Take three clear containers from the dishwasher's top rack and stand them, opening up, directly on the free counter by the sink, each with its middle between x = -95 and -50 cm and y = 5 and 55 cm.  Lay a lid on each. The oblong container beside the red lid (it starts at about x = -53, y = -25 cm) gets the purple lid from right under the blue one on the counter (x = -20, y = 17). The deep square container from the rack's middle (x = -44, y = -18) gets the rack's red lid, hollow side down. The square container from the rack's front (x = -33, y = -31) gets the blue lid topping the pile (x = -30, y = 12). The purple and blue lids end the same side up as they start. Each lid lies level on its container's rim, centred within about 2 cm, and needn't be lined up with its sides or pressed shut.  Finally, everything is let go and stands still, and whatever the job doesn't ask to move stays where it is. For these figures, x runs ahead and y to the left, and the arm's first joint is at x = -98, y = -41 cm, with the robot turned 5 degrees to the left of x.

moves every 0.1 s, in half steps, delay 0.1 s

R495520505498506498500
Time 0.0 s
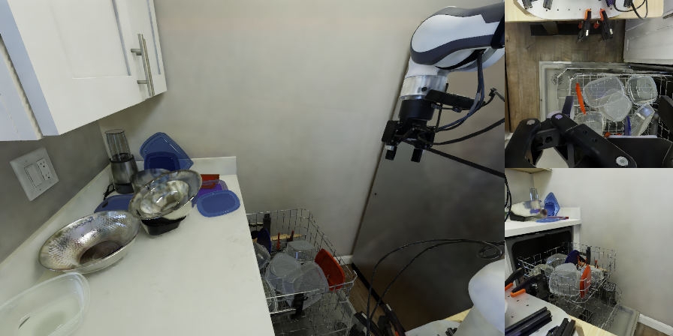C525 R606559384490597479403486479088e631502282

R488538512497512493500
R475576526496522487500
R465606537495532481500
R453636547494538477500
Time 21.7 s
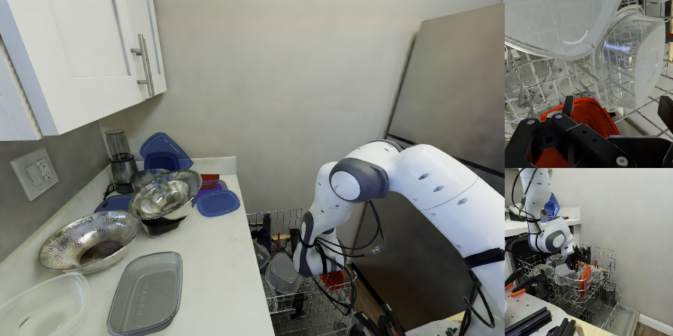C525 R573703437507589546501454589088e571554365

R500512536506502503500
R490500525
R489494516
R494496511
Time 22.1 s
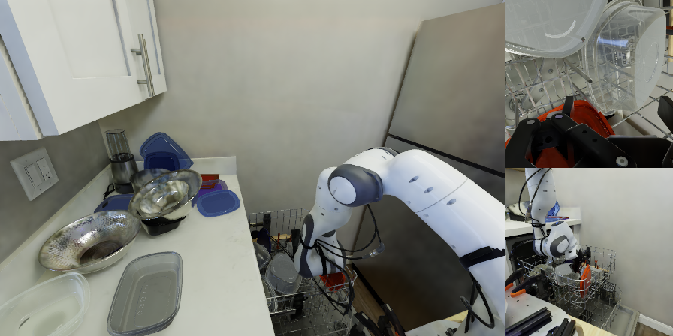C525 R574707441507588548504452588088e573559368

R500496510
R501498508
R503498507
R503500505
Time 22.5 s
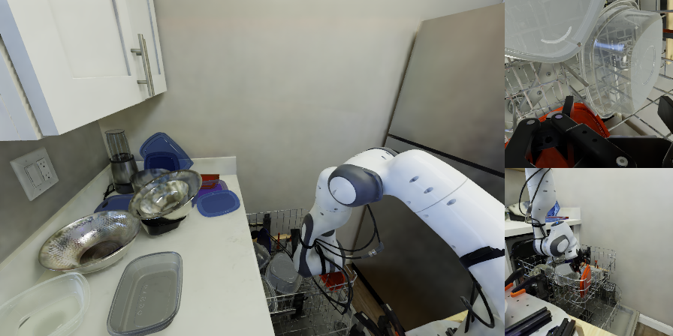C525 R573706442506587548504452587088e573559368

R503500505
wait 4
R504506503504500499500
R505510507506500499500
R506522513510500500500
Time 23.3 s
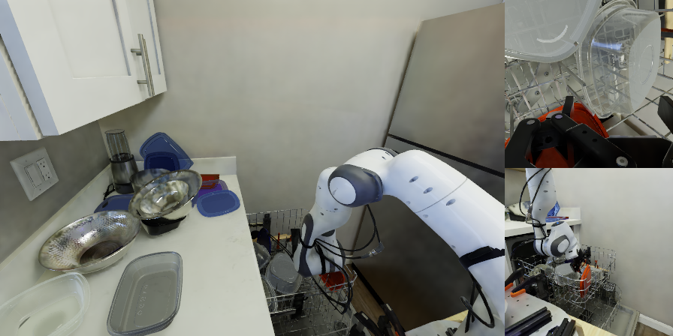C525 R574706443506587549504451587088e573560368

R507530517512500500500
R506540521512502500500
R504546523510502502500e487564502
R500546522506502501500
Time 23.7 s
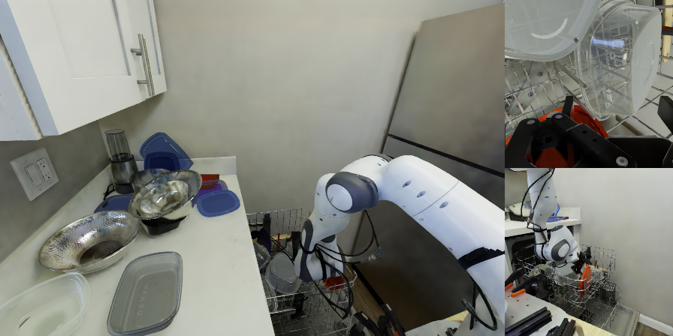C525 R575710445507585553503447585088e573566369

R500542524
R498534524
R494528521
R492522521
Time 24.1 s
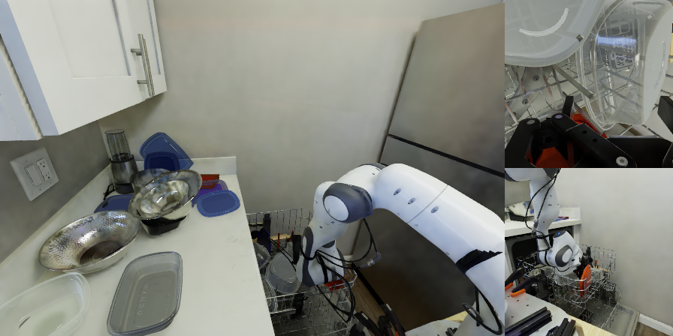C525 R576716448507584554504445584088e572573370

R494518523
R494514523
R498510526
R501508520
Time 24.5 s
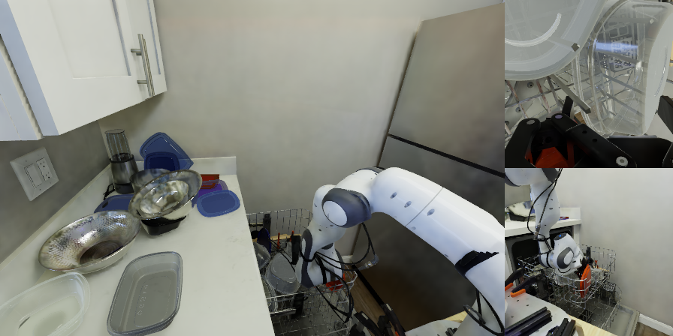C525 R576718450506583556504444583088e572576371

R500508514
R499508506e489506492
R497506504e489504492
R499500504
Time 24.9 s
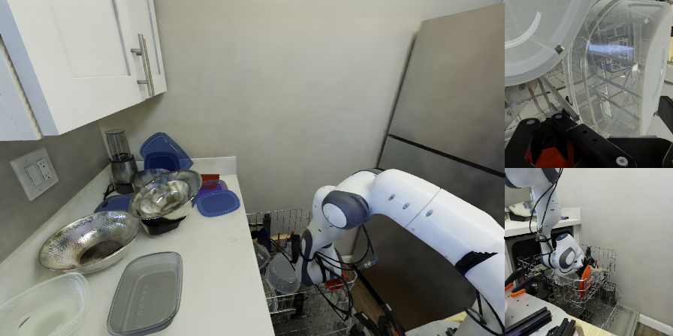C525 R576719453506583556504444583088e573578371

R497496504
R497488508
R498480512
R498476514496502499460
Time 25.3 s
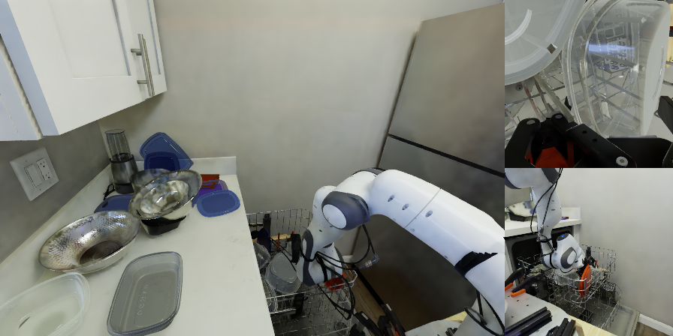C525 R576719453506583556504444583088e572578371

R497470516496502499460
R497462520498500500460
R497458530498500500460
R498452534500500500460e495462493
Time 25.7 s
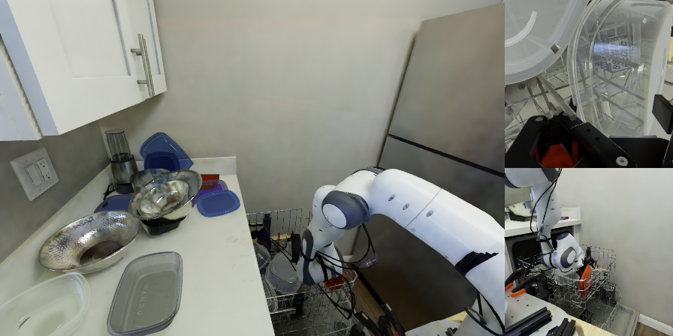C525 R576719453506583555503445583078e572577370

R500446536500502500460e495456493
R500430536
R500414536
R500392535
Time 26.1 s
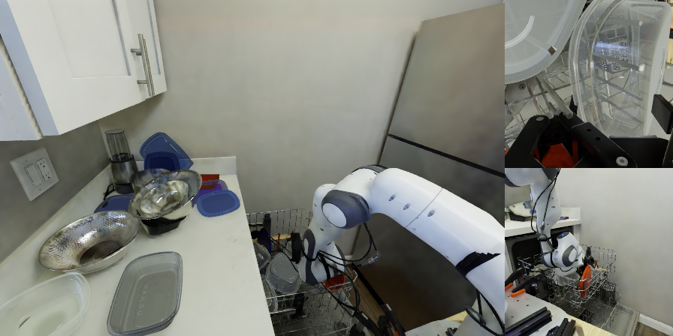C525 R575717453506584555503445584076e572575370

R504380525500502500460
R506362515492502501460
R506356491482502499460
R501338468465502500460
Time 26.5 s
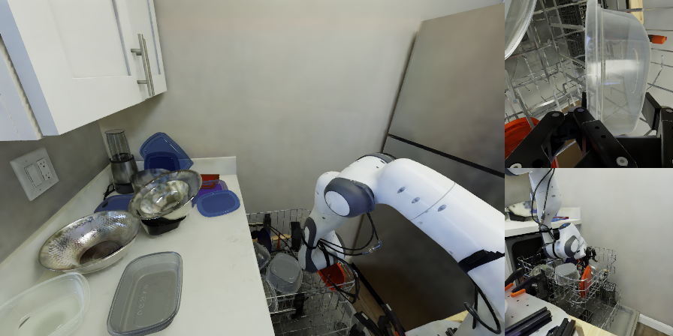C525 R575703459505582556504443582056e573563369

R498318453453500502460
R496312442447498503460
R493312434446496505460
R495350432454496506490
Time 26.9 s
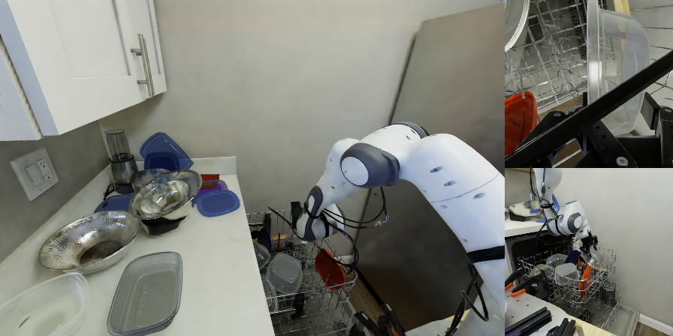C525 R574681460506591541506459591055e579541363

R497388435462496506490
R500438443475496502490
R500474453484496501490
R500492462490494500490
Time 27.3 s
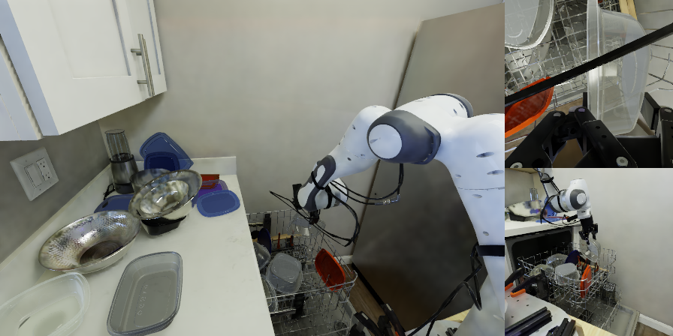C525 R574664456503596527508473596055e586525356

R499498467492494499490
R497496471492494501490
R496494475494496501490
R494490477494496501490
